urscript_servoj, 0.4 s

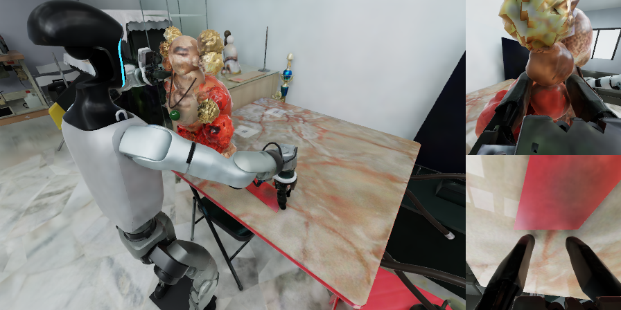R joints -45 -54 34 51 -33 -19 75, 292 -338 343, 0 -12 -99, 99 13 -1, 44. L joints -41 71 -13 5 -87 15 -59, 304 114 674, 24 -94 25, -97 -25 1, 43. Camera -192 -468 854, 67 46 -58, 57 -82 0
servoj([-0.7912, -0.9384, 0.5847, 0.8883, -0.5701, -0.3347, 1.3009]) # right
rq_move(111) # right
servoj([-0.7207, 1.2400, -0.2230, 0.0807, -1.5219, 0.2674, -1.0345]) # left
rq_move(113) # left

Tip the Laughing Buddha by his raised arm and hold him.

servoj([-0.8053, -0.8959, 0.6129, 0.9682, -0.6058, -0.3610, 1.2474]) # right
rq_move(108) # right
servoj([-0.6748, 1.2548, -0.1846, 0.1121, -1.5495, 0.2424, -1.0633]) # left
rq_move(172) # left
